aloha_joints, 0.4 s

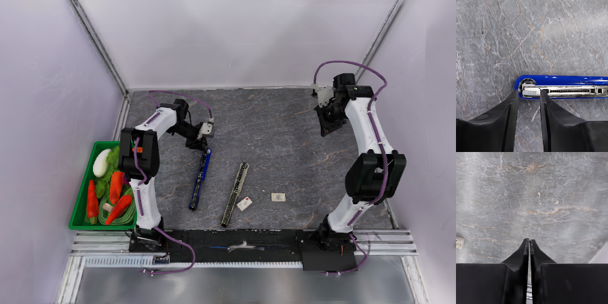R joints -3 101 96 -68 -7 -22, 361 -312 179, 31 12 -94, 35 -94 0, 0. L joints -9 120 89 -59 46 90, 376 141 61, -11 -71 -69, -99 16 -1, 22. Camera -162 16 963, 49 3 -87, 0 -100 -3
[-0.162, 2.089, 1.560, -1.033, 0.807, 1.568, 0.27, -0.057, 1.755, 1.671, -1.181, -0.126, -0.388, 0.00]

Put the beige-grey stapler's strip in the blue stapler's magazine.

[-0.161, 2.102, 1.557, -1.036, 0.811, 1.567, 0.26, -0.057, 1.755, 1.671, -1.181, -0.126, -0.388, 0.00]
